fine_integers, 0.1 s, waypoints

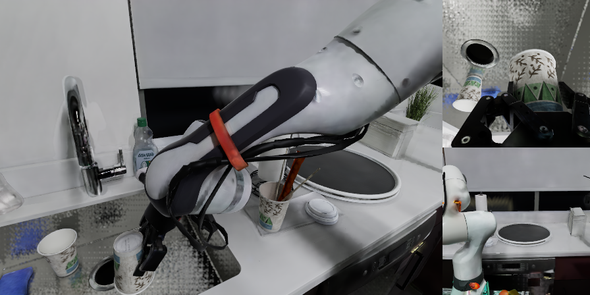R 506 577 11, 1 50 -87, -100 0 -1, 70. Camera 131 538 441, 85 -34 -41, -36 -93 4
50593,57676,1126,-19287,19275,5049,6993

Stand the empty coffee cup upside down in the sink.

50582,57660,103,-19230,19295,5055,6941
